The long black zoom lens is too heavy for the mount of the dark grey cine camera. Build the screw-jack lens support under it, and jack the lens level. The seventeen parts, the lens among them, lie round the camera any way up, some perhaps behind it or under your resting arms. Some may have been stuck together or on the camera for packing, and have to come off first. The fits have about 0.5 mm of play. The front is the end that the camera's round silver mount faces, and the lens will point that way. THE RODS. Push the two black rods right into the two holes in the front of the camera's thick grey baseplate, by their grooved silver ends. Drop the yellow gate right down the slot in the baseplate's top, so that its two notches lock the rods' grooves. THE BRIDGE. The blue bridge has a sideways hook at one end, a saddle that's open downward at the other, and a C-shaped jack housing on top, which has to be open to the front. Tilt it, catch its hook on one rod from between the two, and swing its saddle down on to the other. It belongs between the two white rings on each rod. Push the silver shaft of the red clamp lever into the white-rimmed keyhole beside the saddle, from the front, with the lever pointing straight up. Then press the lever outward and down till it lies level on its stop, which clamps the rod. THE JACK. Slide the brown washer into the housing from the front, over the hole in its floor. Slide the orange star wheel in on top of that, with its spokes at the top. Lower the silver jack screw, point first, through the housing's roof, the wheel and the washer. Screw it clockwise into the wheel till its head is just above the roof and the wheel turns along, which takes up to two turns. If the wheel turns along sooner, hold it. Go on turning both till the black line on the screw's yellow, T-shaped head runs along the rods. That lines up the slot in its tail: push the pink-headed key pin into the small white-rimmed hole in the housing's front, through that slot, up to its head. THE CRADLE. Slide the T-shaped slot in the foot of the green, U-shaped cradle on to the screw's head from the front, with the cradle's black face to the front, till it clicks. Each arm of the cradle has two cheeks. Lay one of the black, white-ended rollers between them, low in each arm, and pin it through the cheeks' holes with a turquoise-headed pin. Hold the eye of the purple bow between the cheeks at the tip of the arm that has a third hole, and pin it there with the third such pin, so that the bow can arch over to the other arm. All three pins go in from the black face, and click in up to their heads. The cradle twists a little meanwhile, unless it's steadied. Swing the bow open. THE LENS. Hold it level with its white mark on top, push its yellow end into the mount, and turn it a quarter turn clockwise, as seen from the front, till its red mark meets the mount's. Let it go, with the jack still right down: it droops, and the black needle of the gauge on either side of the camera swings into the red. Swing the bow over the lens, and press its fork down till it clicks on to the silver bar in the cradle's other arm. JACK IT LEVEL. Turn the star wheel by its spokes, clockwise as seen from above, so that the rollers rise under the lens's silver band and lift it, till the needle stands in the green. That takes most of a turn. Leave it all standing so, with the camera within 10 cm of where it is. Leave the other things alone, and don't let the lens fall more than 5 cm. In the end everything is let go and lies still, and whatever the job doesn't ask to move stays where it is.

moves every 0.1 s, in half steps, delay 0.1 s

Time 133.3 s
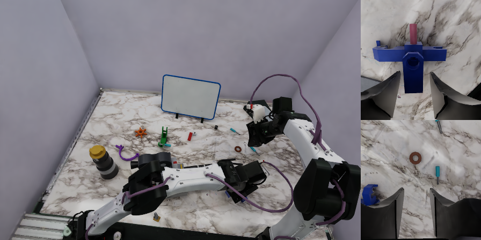C551 R584673361474587542586501551044 L562691314546586523546499411049

L508524502
L506522502
L504512501
L503502503
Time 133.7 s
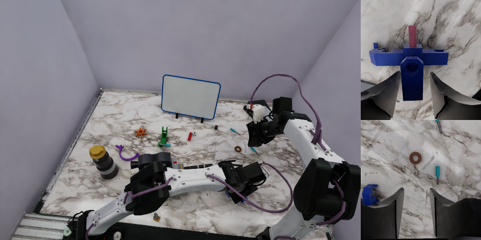C551 R584673361474587542586501551044 L563695315546586523546500411049

L502496501
L502496501
hold
hold
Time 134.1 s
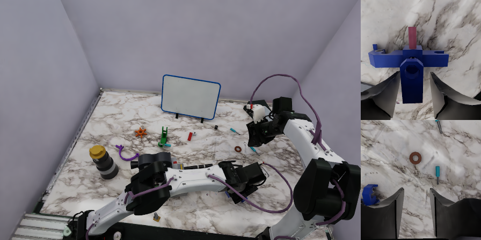C551 R584673361474587542586501551044 L563694315546586523546500411049

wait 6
L500498500500500500464
L500496500500500500464
L500496500500500500473
L501498498498500499486
